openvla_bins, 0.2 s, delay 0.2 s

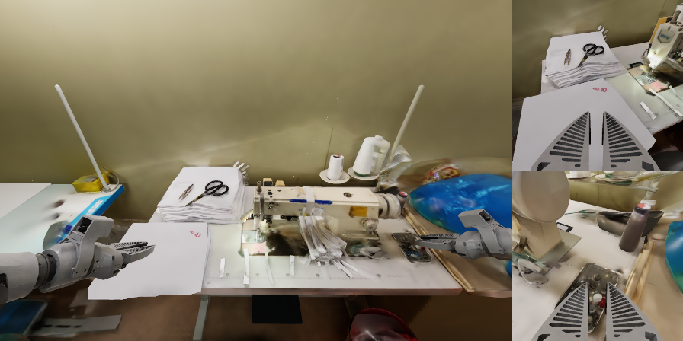R 601 253 746, -33 26 91, 88 -26 39, 29. L -320 225 603, 27 19 94, 93 19 -31, 21. Base. Camera 664, -1 -85 -53

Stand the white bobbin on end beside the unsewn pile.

128 128 128 128 128 128 65 127 128 128 127 128 128 48 128 128 128
